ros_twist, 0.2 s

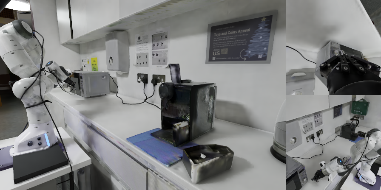R 344 510 115, 61 42 -67, -57 82 -1, 0. Camera -94 -1029 327, 63 76 -19, 77 -64 0

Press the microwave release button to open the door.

twist: {linear: {x: 0.001, y: -0.001, z: 0.003}, angular: {x: 0.00, y: 0.00, z: 0.02}}
gripper: {position: 0.000}
